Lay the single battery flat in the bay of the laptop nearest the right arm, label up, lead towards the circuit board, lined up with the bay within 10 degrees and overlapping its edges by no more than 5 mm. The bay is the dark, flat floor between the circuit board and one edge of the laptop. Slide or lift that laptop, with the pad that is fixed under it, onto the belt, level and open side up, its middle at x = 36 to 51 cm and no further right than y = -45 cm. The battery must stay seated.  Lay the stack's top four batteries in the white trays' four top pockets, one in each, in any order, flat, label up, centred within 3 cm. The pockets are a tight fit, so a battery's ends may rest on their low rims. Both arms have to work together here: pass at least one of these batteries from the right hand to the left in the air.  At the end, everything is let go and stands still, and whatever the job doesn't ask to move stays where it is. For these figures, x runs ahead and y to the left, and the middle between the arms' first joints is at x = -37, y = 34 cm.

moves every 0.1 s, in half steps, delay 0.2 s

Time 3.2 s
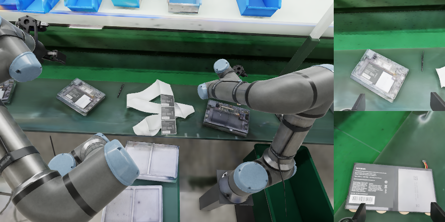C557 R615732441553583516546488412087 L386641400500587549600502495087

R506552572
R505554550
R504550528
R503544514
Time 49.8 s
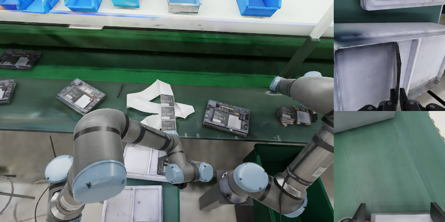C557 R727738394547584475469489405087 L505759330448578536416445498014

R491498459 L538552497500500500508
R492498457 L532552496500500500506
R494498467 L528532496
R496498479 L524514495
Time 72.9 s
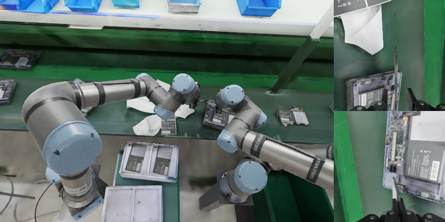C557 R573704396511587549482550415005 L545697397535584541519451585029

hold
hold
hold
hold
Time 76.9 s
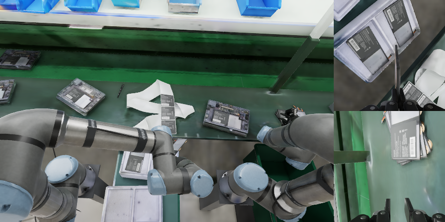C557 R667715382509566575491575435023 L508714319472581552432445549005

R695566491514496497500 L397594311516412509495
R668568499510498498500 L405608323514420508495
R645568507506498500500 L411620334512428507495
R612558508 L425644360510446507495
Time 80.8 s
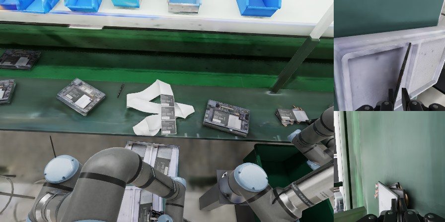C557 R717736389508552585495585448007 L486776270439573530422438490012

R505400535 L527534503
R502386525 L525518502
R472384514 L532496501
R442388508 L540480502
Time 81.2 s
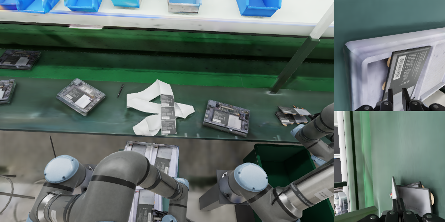C557 R718726394508552585495585448004 L489781271439573530422438490017

R394406503496500500495 L531450498
R354424501490500502495 L519424495496500498500
R320446500486502503495 L499408508484496487505
R296464499481502505495 L484402522470492474505
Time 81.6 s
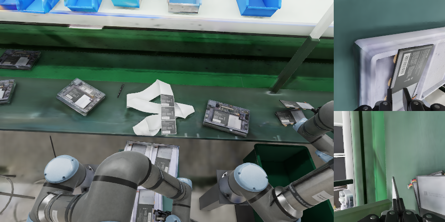C557 R710713395508553584495585447004 L493777271439573530422438490018

R282476497479504504495 L468414539455488463511
R276482495478504506495 L463428552445486455511
R273486493476504505495 L466448549451488457508
R273488493476504505495 L471462542458490465506
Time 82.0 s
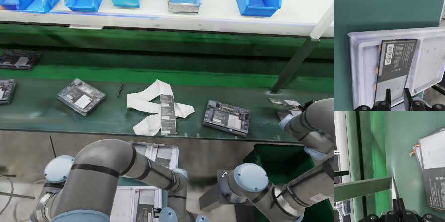C557 R685708396508560580492580441004 L491766274446582518416446495023

R273490493476504505495 L488464543473500476500
R274490491476504505495 L502462546485510485500
R275490492476504505495 L521438578498532490500
R275492492476504505495 L539414608507550494500
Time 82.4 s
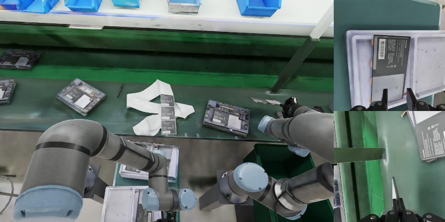C557 R657707396507568573489573433004 L488761279457590502410457501029

R275492492477504503496 L552390639515566495500
R275492492479504504496 L565372660518576494500
R275490492479504504496 L568360672519582495500
R277490493479504504496 L572354678521584496500
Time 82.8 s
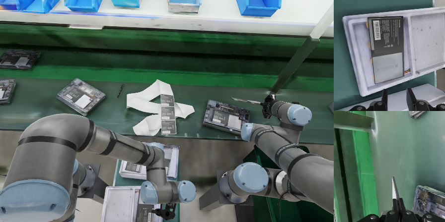C557 R629705396507575565486566426004 L492751292462591514411459519029

R277490493479504504496 L573352681521586496500
R277486493479502504496 L575352682523586497500
R292486494479502504496 L578356685521586496500
R307486494481502503496 L580362686521586496500
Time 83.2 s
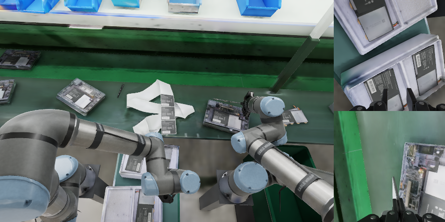C557 R602705396506581558484558420004 L501734314472590534422459546029

R348488494486502503496 L585374688519586497500
R382492496488502502496 L590382692517586496500
R425494497493502501496 L596398695514586497500
R455496498 L601408699512588498500
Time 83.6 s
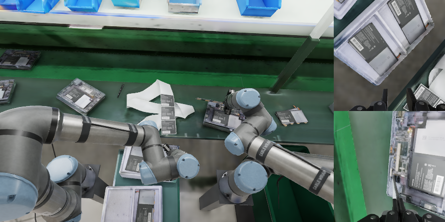C557 R580703395505586551482551416004 L511718336489587548442456568029

R477498499 L608418702509588499500
R489500500 L613426704509588499500
L615434705506588500500
L617438706506588500500
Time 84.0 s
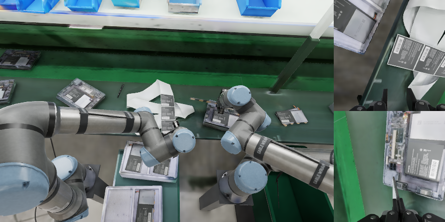C557 R574703395505587550481550415004 L523708359508586551470453583029

L611442695506582500500
L603446683504576500500
L581456647505562498500
L562466615504548500500
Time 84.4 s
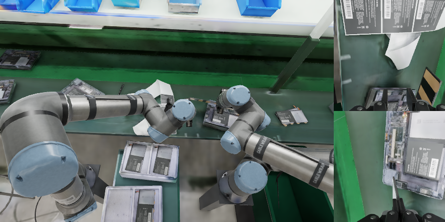C557 R574703395505587550481550415004 L537701383525585547501452588029

L540478575503530499500
L524486547503518499500
L513492525501510498500
L507496514
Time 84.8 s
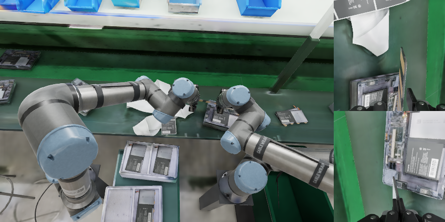C557 R574703395505587550481550415004 L544697395534584542517450585029

L505498509
L504498506
L503500503
hold
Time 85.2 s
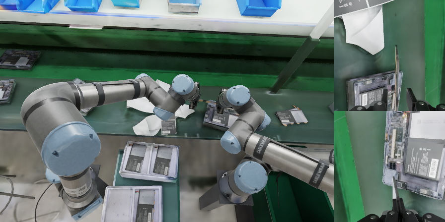C557 R574703395505587550481550415004 L545697397535584541519450585029

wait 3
L504512506
L508524512
L516538520
L520548526
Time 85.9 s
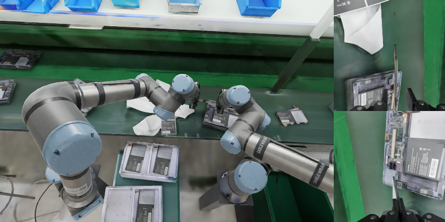C557 R574703395505587550481550415004 L546697397536584541519450585029

L520550526
L520548524
L515536517500500500493
L511524511500500500493
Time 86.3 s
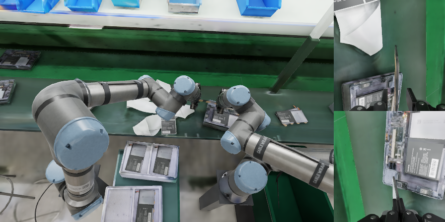C557 R574703395505587550481550415004 L548703400535584542519450585029

L506514507500500500471
L503508503500500500471
R501500498500500500514 L501506503500500500475
R501498498 L501504503500500500478
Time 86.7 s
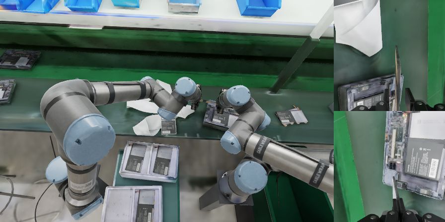C557 R574703395505587550481550415004 L549706402535584542518450585022

R501498498500500500520 L502502501500500500487
R500498500500500500520 L500502500499500502495
R508490492498500499521 L486500503500500500495
R517480485500500500514 L472498505500500500495
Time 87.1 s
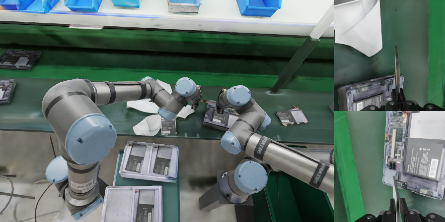C557 R574703395505587550481550415018 L549707402535584542518450585005

R534474475500500500510 L459494478500490500495
R548472468501500498508 L451490451500482500495
R553486462503502499511 L434484400500464500495
R554504455503504497509 L417478356500448500495
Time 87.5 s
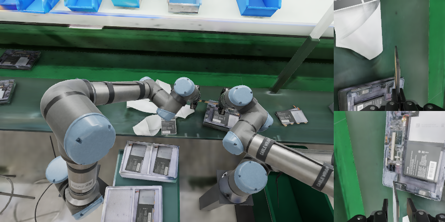C557 R577701393505587550481550415032 L546707401534584542517450585005

R546526452506506496518 L404476322500438500495
R537542453509508495518 L394474303502430501495
R531554452509510493522 L387476294502426501495
R526560454509510493519 L384478292502426501495
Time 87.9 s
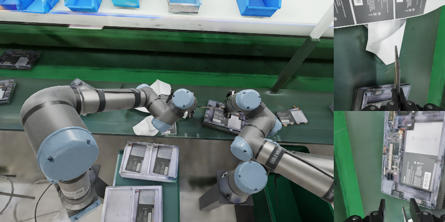C557 R583701387507586551480551417040 L537704384524584548498451587005

R525564456509510493522 L378486296504424500495
R523564456509510493519 L372496300506424500495
R518550467509508495521 L401500349506442500495
R511534479506506496518 L430500399504462500495
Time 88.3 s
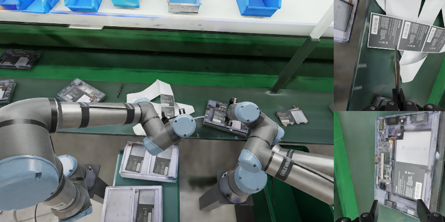C557 R586708382512583554478555419059 L523702359507584553471451582005

R507520488503504499512 L457498443504480500495
R504510495503502499509 L478498471502490501495
R503504499 L487498486
R501502498 L492500492
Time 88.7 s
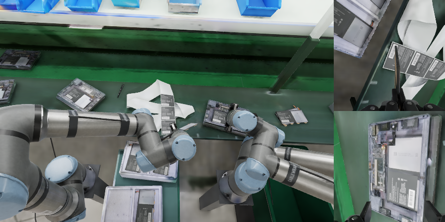C557 R587712379514582556477557421077 L515703347499583555459449575005

L495500496
hold
hold
hold
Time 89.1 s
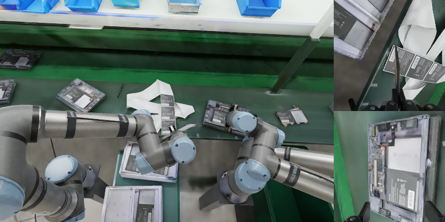C557 R587713379514582556477558422077 L514702346498583556458449575005

hold
hold
hold
hold
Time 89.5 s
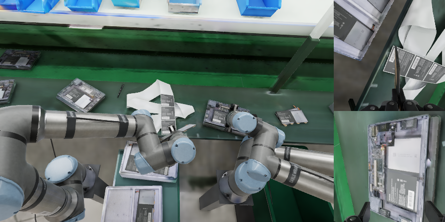C557 R587713379514582556477558422077 L514702346498583556458449575005

hold
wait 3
R503508499495500502510 L490504487500494500495
R503514497492502503510 L480506476500488500495
R508534491482504506510 L455514446502476501495
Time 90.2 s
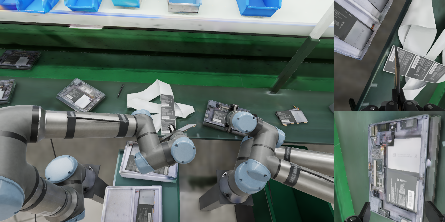C557 R587713379514582556477558422077 L514703346498583555458449575005

R515554485474506506510 L434520420504466500495
R517566479469506506500 L401536389508452501495
R520572478466506508500 L379548366510440502495
R517562481472504505500 L359562351511432505495
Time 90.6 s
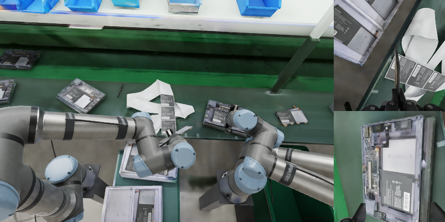C557 R588717378513586549475551418087 L508705339491583555450448570005

R513550484476504505500 L347568344511428505495
R508534491485502505500 L339572341513426505495
R507522494490502502500 L336574337513424505495
R504512495 L335576337513424505495
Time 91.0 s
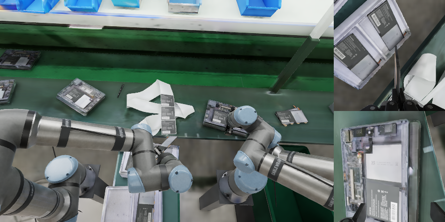C557 R590724376512592538472540413087 L492713321474581553434445551005

R503508497 L335578337512424507495
R503504499 L335580337512424507495
L336580337512424507495
L348594347512430507495
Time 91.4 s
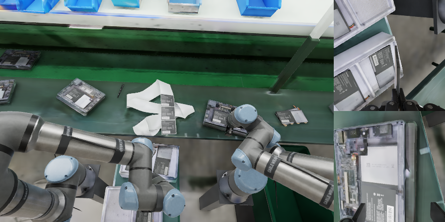C557 R591725375511592536471538412087 L473722301457578546423442525005

L359606356510438507495
L383632372508452506495
L402654387507462503495
L428668409506476502495
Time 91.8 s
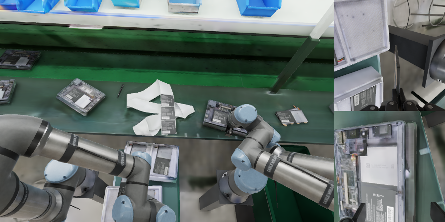C557 R591725375512593536471538412087 L455734283443575535420439500005

L445674425504486502495
L462646447502492501495
L473618462
L482578477
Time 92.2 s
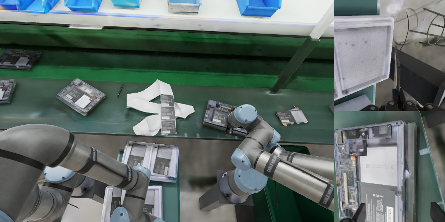C557 R591725375512593536471538412087 L447754272439574530421439491005

L488546486
L492524492
L495512496
L496504498
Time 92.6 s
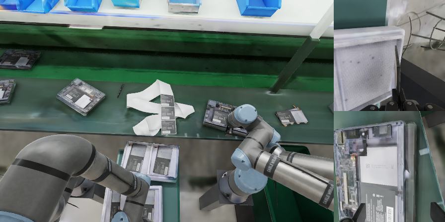C557 R591725375512593536471538412087 L445763269439574530421439490005

hold
hold
hold
hold
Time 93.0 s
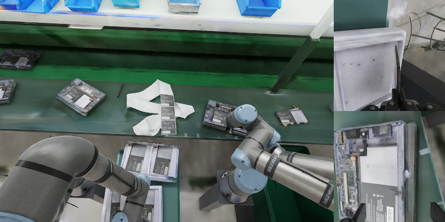C557 R591725375512592536471538412087 L445764269439573530422439490005

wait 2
R501508503 L500506500
R502518505 L498514499
R506544516 L498524499
R511566524 L496532500
R514580530 L496536500
R515586530 L497536501
R513576525 L498528499
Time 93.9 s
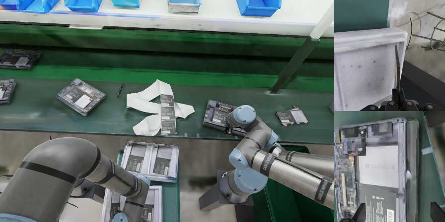C557 R591730378512592536471538412087 L444767269439573530422439490005

R511564520 L500520500
R509546515 L500514500
R507530509 L500508500
R505518509 L508510501499502502514
